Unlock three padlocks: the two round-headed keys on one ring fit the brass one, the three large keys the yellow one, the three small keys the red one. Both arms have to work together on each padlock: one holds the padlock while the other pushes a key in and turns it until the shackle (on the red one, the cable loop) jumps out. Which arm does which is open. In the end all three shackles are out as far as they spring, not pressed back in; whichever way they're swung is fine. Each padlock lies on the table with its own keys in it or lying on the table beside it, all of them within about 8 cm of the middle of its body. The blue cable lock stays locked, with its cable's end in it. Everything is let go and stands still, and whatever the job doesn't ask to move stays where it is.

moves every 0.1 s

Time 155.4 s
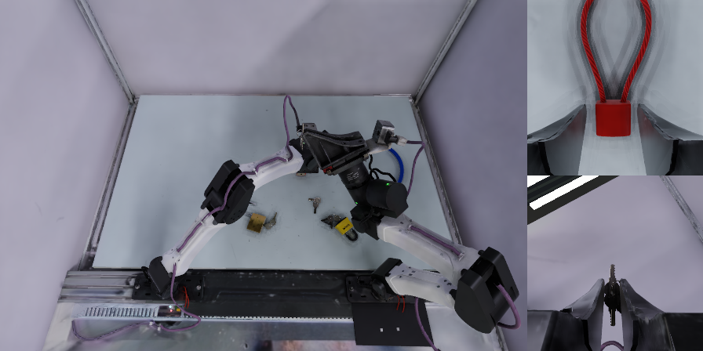C560 R521627351447429547504553584014 L531739399499578563600503499046

L502504500
L502503500
L503501500
L503499500
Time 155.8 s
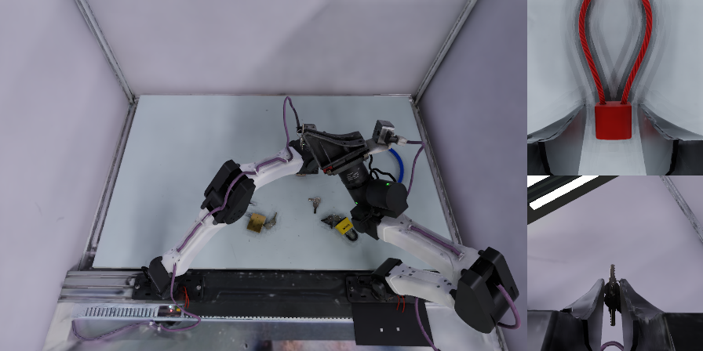C560 R521627351447429547504553584014 L531740399499578563600503498046

L502499500
hold
hold
hold
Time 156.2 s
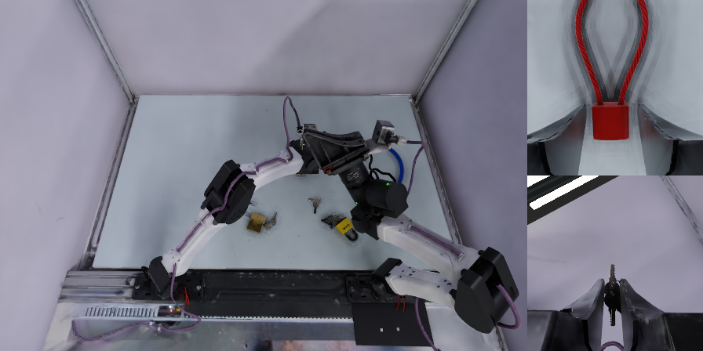C560 R521627351447429547504553584014 L532740399500578563600503497046

hold
L500499499500499500460
L499499499500499500460
L499499499500499500467
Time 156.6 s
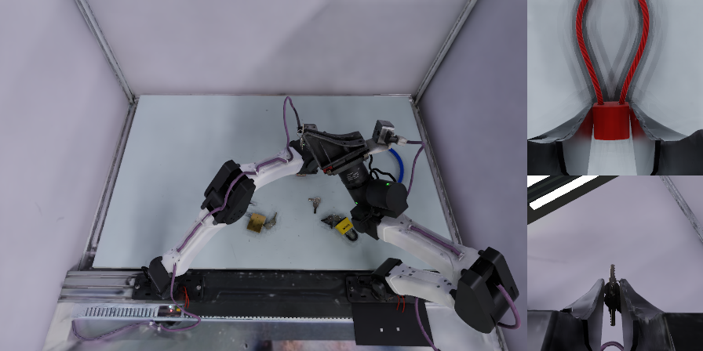C560 R521627351447429547504553584014 L532740399500578563600502497032

L499499500500499500469
L499499500500499500469
L499499500500499500469
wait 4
L499490500
L499482500
L497467499500500498490
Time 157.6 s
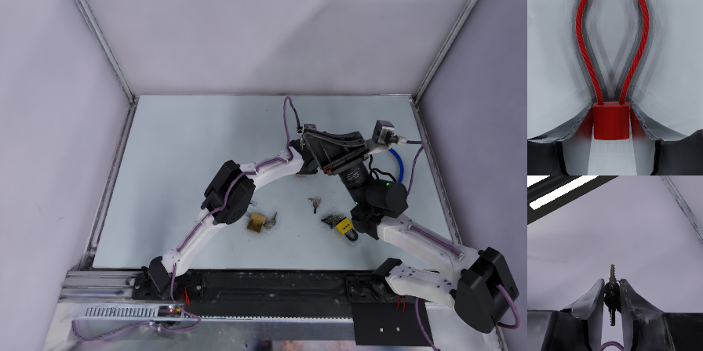C560 R521627351447429547504553584014 L531740398499578562600503498032

L498453499502500494490
L496441496503501487490
L495426493504501479490
L491414490506502469490
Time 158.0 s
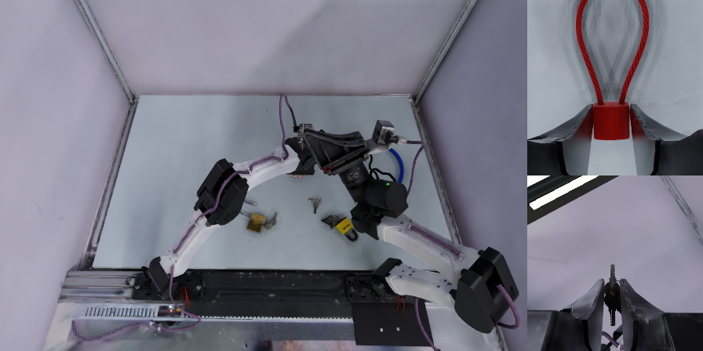C560 R521627351447429547504553584014 L527733393502581559600500496032

L491408495509501460490
R496508499494500500490 L489408497510500453490
R493516499488499500490 L491409497511501449490
R486531500475499499490 L494409495511502447490
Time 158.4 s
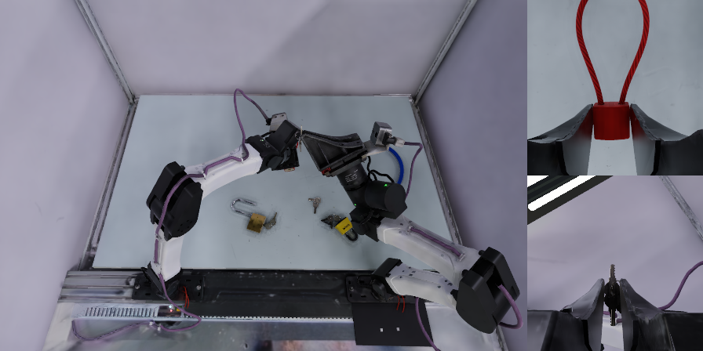C560 R519629350447432551504558582014 L518713387527574562594466499032

R481542500465499499490 L496406491511503445490
R478551502458499499490 L496402490512504444490
R478558507453501498490 L495400488512504444490
R479561514453502497490 L492398486512505444490
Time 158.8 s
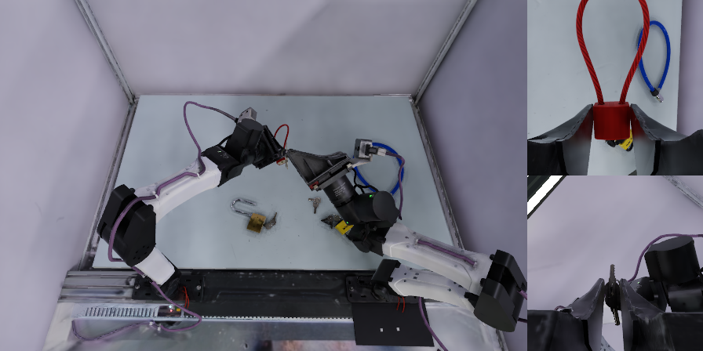C560 R512641348444453568501582557014 L512694383554553566570428500032

R481560516455502497490 L490396484513505444490
R486546519463503498490 L487396482513505445490
R489531519469502500490 L485396479514505446490
R491513522478502503490 L487406481514506453490
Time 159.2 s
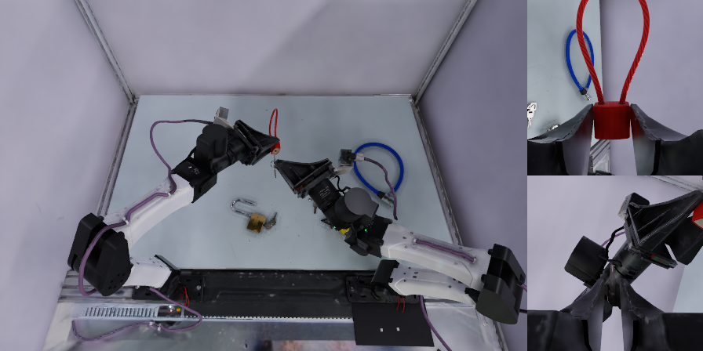C560 R507658352443484581508597524014 L506673378569521569531405498032

R494502523484501504490 L488416482513506460490
R497495523491501505490 L493436487512505472490
R499489519495499505490 L496453490511504481490
R497485508498497505490 L498465492510504488490
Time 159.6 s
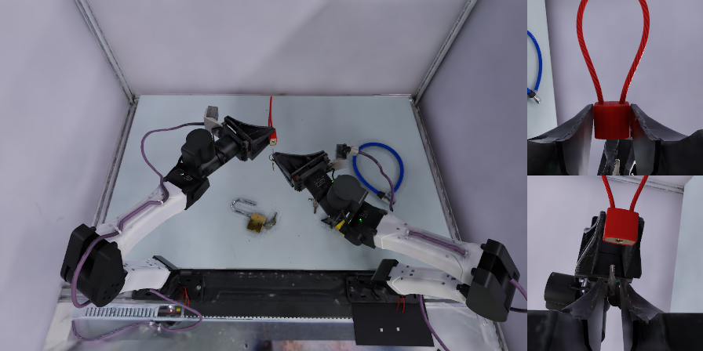C560 R507662361447494584509599513014 L504661376573502569508400495032

R497481501500497505490 L497471493510503492490
R496480496501497506490 L497474494509503494490
R497481496502497505490 L497476494509502495490
R497481496502497505490 L497477495509502495490
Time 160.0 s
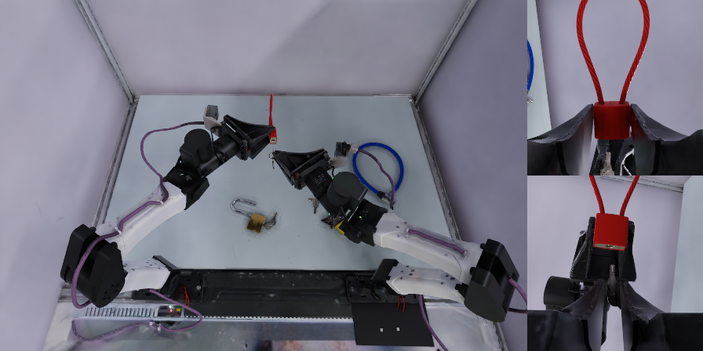C560 R507662361446495584509599512014 L504659376574498567504400493032

R497481496502498505490 L497480496508501496490
R498483497502498505490 L498486498506501497490
R499488498501499504490 L499494499503500499490
R499493498
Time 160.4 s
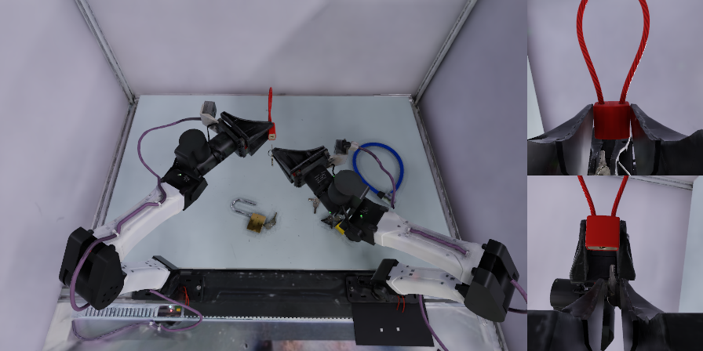C560 R506658361445492583506599513014 L504654375575491566500401486032

R499495498 L501503501
R500496498 L501504501
R500497499 L501504501
L500504501
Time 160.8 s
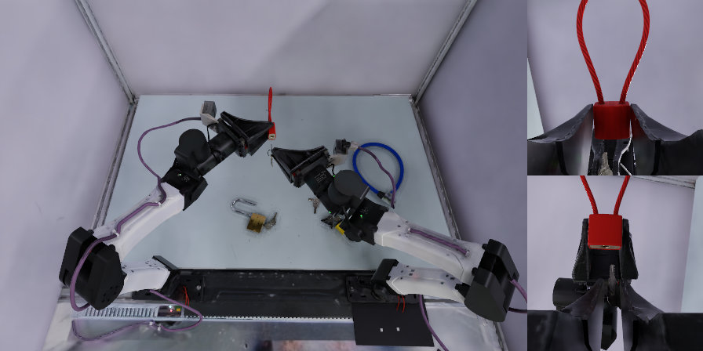C560 R506658360445492583505599513014 L504654375575491566500401486032

L501504501
R501498500 L501503501
L500503501
L500502501
L501502501
L501502501
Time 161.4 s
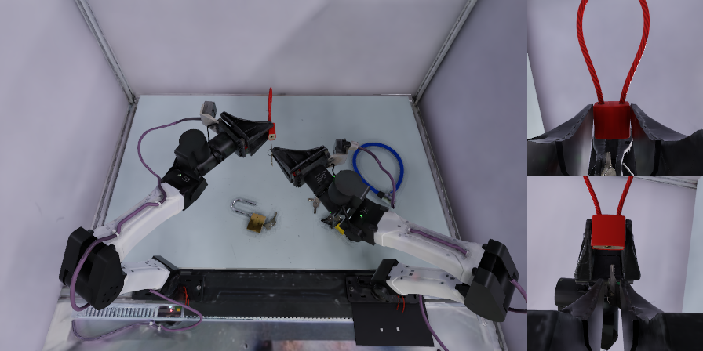C560 R506657360445491583504599513014 L504654375575491566501401486032

L501502500
L501502500
R501499503499499498490 L501502500
R501498505499497497490 L500502501
R501497508498496495490
R502500509497495493490
R500507506496496493490
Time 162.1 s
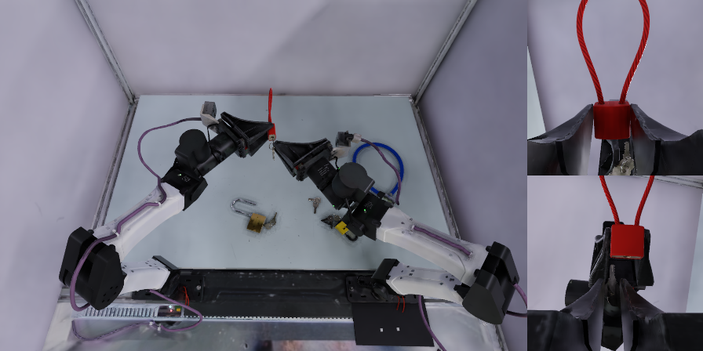C560 R507653362443490581503599515014 L504654375575492566501401487032

R498511505495495492490
R497514506495495491490
R498512506495496492490
R498512506496497494490
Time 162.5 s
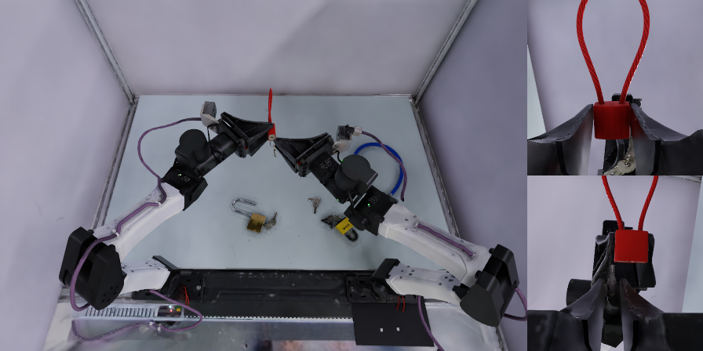C560 R507652363440493579506599513014 L504654375575492566501401487032

R497515504496498494490
R497516503496499494490
R498515504497500495490
R499513504497500495490
